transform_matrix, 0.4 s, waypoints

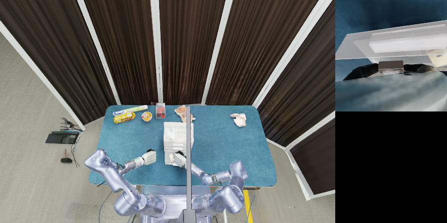R 365 -48 45, 54 -25 -80, 30 95 -10, 42, tips -3 91 118, -15 127 139, -22 85 85, -38 77 76, -54 79 68. L 344 203 108, 43 28 -86, 22 -95 -20, 49, tips -5 88 121, 8 128 143, 19 82 84, 31 76 70, 49 80 63. Camera -117 45 1411, 54 1 -84, 0 -100 -1
right matrix: -0.788 0.295 0.540 0.365 0.182 0.950 -0.254 -0.048 -0.588 -0.102 -0.803 0.045; gripper: 0.042; thumb: -0.003 0.091 0.118; index: -0.015 0.127 0.139; middle: -0.022 0.085 0.085; ring: -0.038 0.077 0.076; little: -0.054 0.079 0.068
left matrix: 0.874 0.222 0.433 0.344 0.102 -0.954 0.282 0.203 0.476 -0.202 -0.856 0.108; gripper: 0.049; thumb: -0.005 0.088 0.121; index: 0.008 0.128 0.143; middle: 0.019 0.082 0.084; ring: 0.031 0.076 0.070; little: 0.049 0.080 0.063

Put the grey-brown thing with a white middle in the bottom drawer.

right matrix: -0.789 0.299 0.537 0.363 0.186 0.949 -0.256 -0.049 -0.586 -0.102 -0.804 0.042; gripper: 0.060; thumb: -0.004 0.089 0.121; index: -0.014 0.132 0.140
left matrix: 0.873 0.222 0.433 0.344 0.103 -0.954 0.281 0.203 0.476 -0.201 -0.856 0.108; gripper: 0.055; index: 0.008 0.127 0.142
